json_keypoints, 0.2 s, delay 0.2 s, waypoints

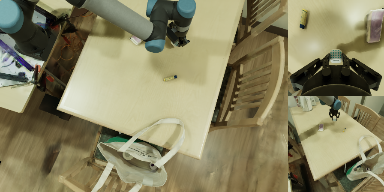R 674 240 61, 0 0 -100, -82 57 0, 41. Camera 681 -322 1119, -7 21 -97, 95 31 0
{"arm": {"points": [674.0, 240.5, 181.0, 699.6, 222.8, 61.2, 649.3, 257.7, 60.9]}}

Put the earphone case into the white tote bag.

{"arm": {"points": [760.2, 94.2, 195.4, 769.1, 88.4, 75.4, 750.7, 98.9, 75.4]}}
